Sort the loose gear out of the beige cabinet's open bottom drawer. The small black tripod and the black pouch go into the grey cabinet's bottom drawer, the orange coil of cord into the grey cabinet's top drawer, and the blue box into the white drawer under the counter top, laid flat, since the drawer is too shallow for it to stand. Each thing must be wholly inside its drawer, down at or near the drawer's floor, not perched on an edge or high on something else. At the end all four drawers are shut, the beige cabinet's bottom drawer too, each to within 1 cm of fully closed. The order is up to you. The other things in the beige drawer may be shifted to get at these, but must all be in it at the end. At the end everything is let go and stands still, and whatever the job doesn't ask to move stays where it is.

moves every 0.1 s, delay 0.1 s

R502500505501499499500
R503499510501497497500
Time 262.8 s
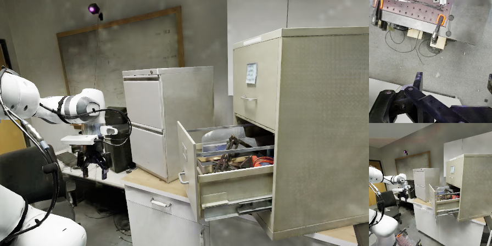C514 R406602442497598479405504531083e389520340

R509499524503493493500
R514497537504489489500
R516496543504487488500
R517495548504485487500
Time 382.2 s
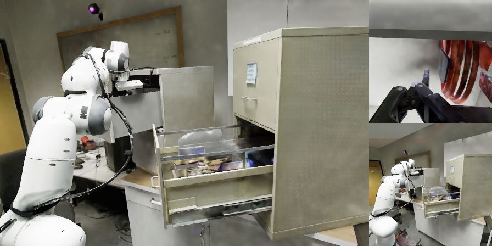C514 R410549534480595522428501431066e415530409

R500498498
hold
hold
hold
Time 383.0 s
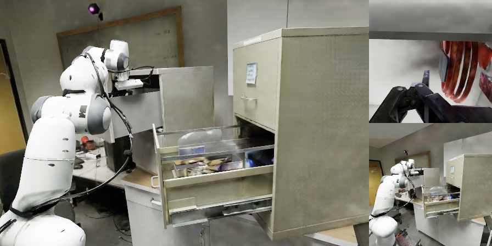C514 R410548534481595524427502432066e415529408

R505462495508504498500
R509448493512506497500
R513440491514507497500
R516437488516508497500
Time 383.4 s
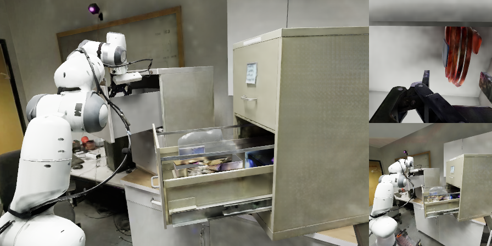C514 R412537533485593533424510436066e414526404

R516437486517509497500
R515441482519510497500
R513445479519510497500
R509452474520510496500
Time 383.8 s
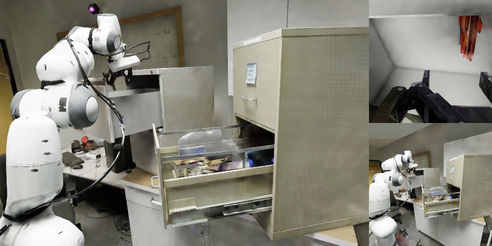C514 R417516531492585552419525447066e410521393

R506458469520510495500
R503464465520510494500
R502468462521511493500
R501476466517509494500
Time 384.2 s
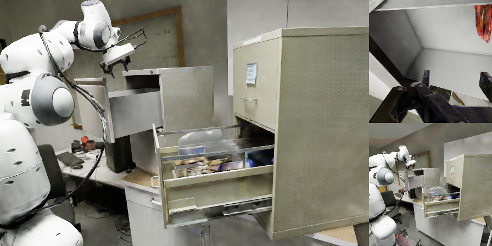C514 R420500524503571571416540463066e403516376

R499484470514507495500
R498494481508504497500
R498500491504502499500
R498503499
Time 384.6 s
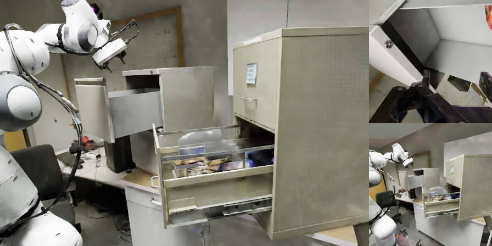C514 R421493515513559580416549476066e395515362

R498502504
R497500505
R495498505
R495497505
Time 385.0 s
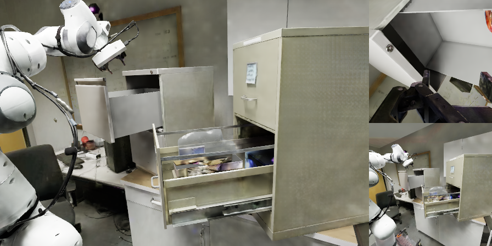C514 R421495514513559580416549478066e394515360

R496497505
R496497504
R497497504
R499497504
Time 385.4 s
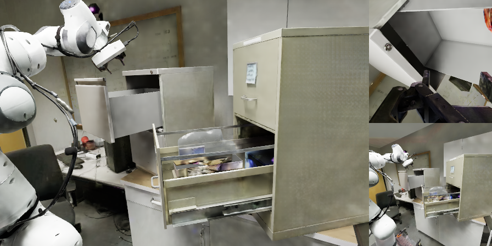C514 R420495514513559580416549477066e394515360

R500498503
R501499502
hold
hold
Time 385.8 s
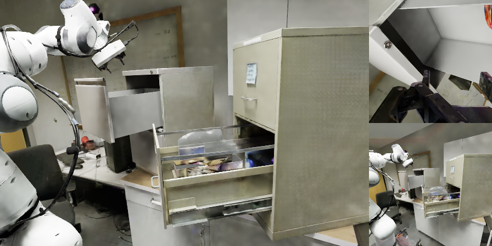C514 R420494515512558580416549477066e394515361

hold
hold
hold
hold
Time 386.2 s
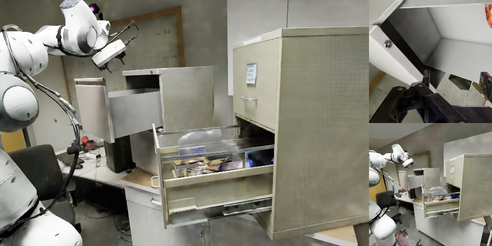C514 R420494516512558580416549477066e394515361

R496501496499499499470
R492501493498498498470
R481500483497496497474
R471500474496494496483
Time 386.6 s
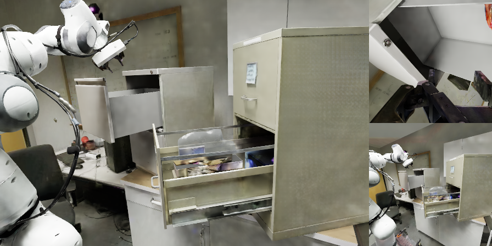C514 R419494516512559580417550475048e394515361

R466500468496493495493
R462502464495493494500
R461505462495492494500
R463509463495493494500
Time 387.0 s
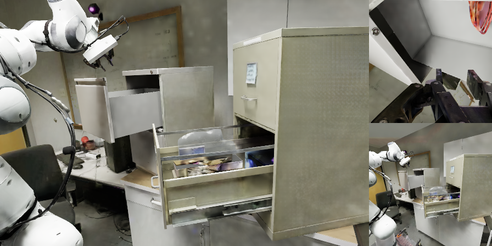C514 R409492509509561579422554467036e392516357

R466516464495493493500
R467523464495493492500
R475525470496495493500
R479533473497496493500
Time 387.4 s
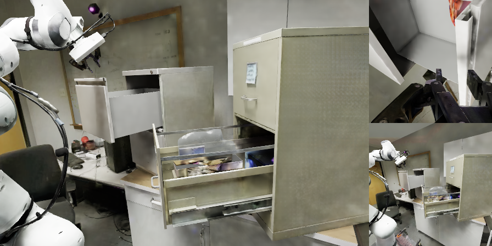C514 R398494501507564577429557459036e389517350

R483540475497497492500
R487540478498497492500
R490544481500498491500
R493546483501499490500
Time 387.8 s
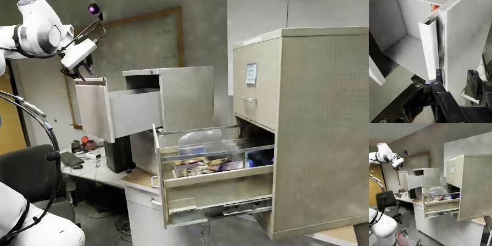C514 R391503495507567574436560453036e386520343

R495549484501499489500
R497551485501499489500
R499552486502499488500
R501544487502500489500
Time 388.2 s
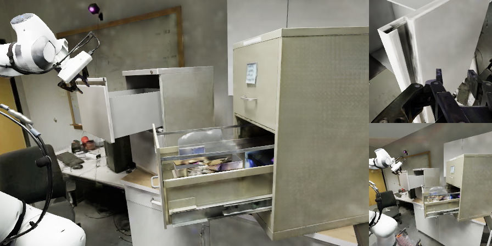C514 R387517493510567574442564450036e383523336

R507536493502500491500
R512528498503500492500
R519518506503500494500
R523512511502500496500
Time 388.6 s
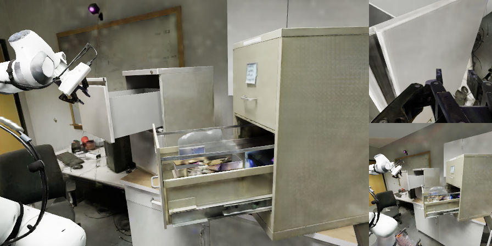C514 R387527492514566574448568449036e381525332

R524506514502501497500
R524502515502501498500
R522501515
R519499514
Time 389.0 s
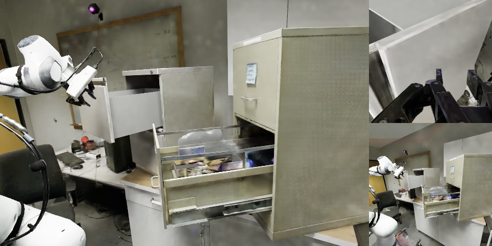C514 R393530496515565574448569449036e382524334

R518498514
R517496515
R519496517502500498500
R523496521502500497500
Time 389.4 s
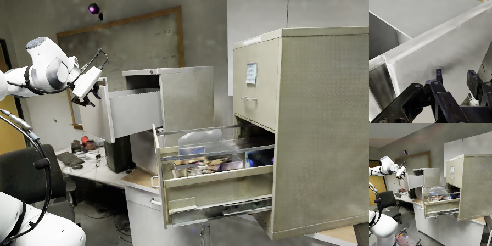C514 R396531499515566574448569449036e383522337

R533496529503500496500
R541496538504501496500
R540496537504501496500
R543496540504501496500
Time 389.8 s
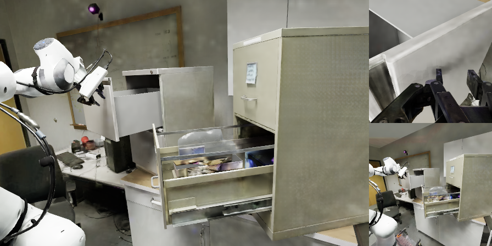C514 R401531504516565575450570450036e385520341

R545496541504501496500
R542496538504501496500
R543496540504501496500
R544496541504501495500
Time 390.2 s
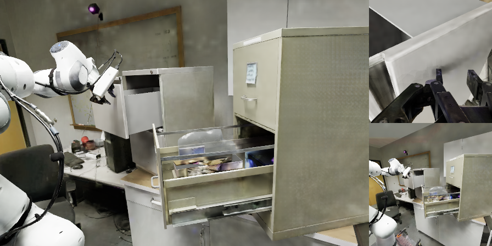C514 R412531514517562576451573452036e389517350

R541496538504500496500
R543496540504500496500
R544496541504500495500
R541496538504501495500
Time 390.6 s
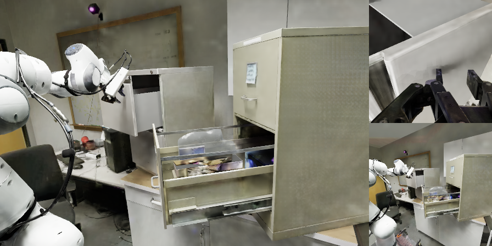C514 R420531522518561577452574453036e392516358

R542496540504501495500
R543496541504501495500
R540496538504500496500
R542496540504500496500
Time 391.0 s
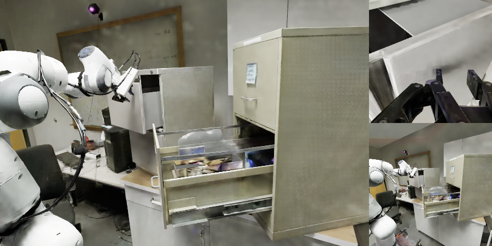C514 R430531532520558579454577455036e398515367

R544496542505500495500
R540496538504501495500
R537496535504501496500
R533496532504500496500
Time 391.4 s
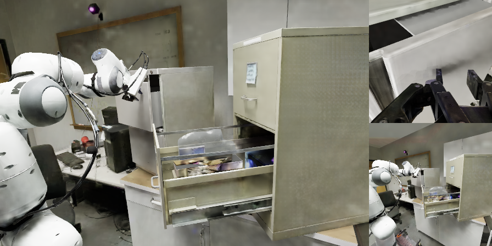C514 R438531539521557580456578456036e403516375

R529495528503500497500
R527495526503500497500
R524495523502501497500
R523495522502501497500
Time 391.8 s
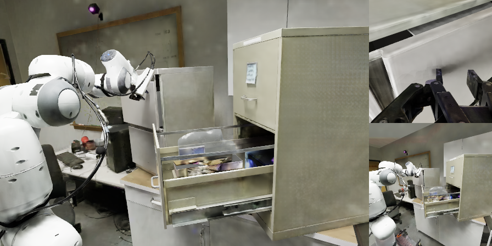C514 R445531546521555581456579457036e407517382

R521495520502501497500
R519495519502500497500
R516495516501500497500
R515496514501500497500
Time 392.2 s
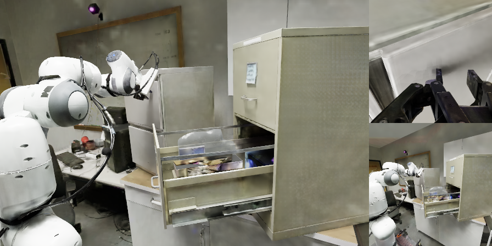C514 R449531550521555581456579458036e410518386

R514496513501501497500
R513496513501501497500
R514496514501501497500
R516496515502501497500
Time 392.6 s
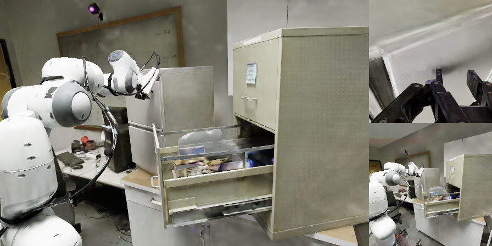C514 R450531551521555581457579457036e411519387

R517496517502501497500
R517496517502501497500
R517496517503501497500
R517496517503501497500
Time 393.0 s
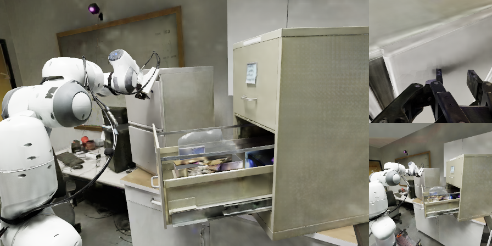C514 R450531551521556580456579456036e411519387

R517496517503501497500
R517496517503501497500
R517496517503501497500
R517496517503501497500
R517496517503501497500
R514497514503501497500
R510497510503501497500
R500500500503501497500
R489503490503501497500
R482505483503501497500
R477517475501502496500
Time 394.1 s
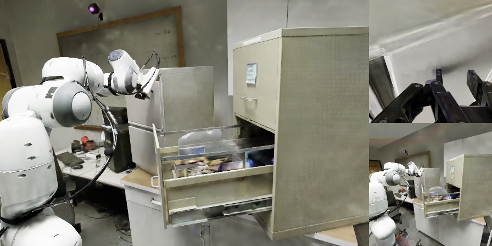C514 R450531551521555581457579457036e411518387

R472528468499503496500
R474528469499504497500
R479536472498505496500
R485542476498506495500
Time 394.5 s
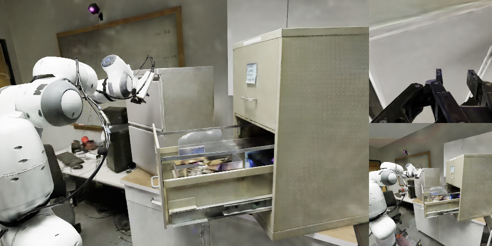C514 R445537546524555580459580457036e407517382

R489547479497506495500
R491551481497506495500
R492551482497506495500
R493549483498506495500
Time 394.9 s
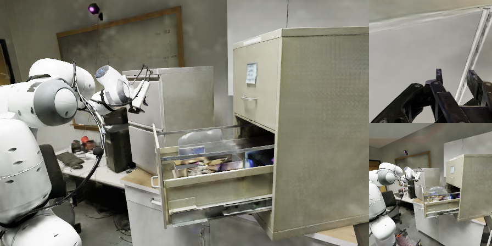C514 R443552542532558575462580454036e406516380

R492548483498505495500
R491548484498505495500
R491548485498505496500
R490549487498505496500
